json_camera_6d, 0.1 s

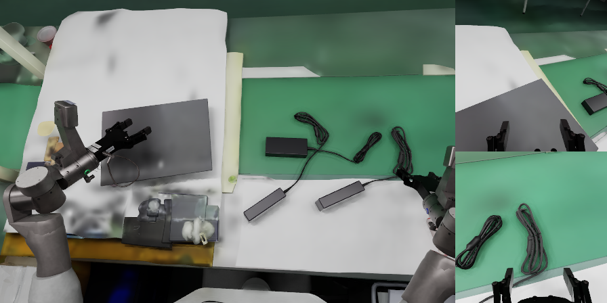R 529 60 768, 25 -40 88, 96 21 -18, 70. L -240 -65 727, 58 -55 60, 81 32 -49, 70. Camera 832, -10 -35 -93
{"right": {"position": [0.529, 0.060, 0.768], "rotation": [0.110, -0.893, -0.437, 0.961, 0.207, -0.182], "gripper": 0.070}, "left": {"position": [-0.240, -0.065, 0.727], "rotation": [-0.084, -0.771, -0.631, 0.809, 0.317, -0.495], "gripper": 0.070}}

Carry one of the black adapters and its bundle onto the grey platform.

{"right": {"position": [0.529, 0.060, 0.768], "rotation": [0.108, -0.892, -0.438, 0.962, 0.205, -0.180], "gripper": 0.070}, "left": {"position": [-0.166, -0.087, 0.733], "rotation": [-0.137, -0.777, -0.614, 0.733, 0.337, -0.591], "gripper": 0.070}}
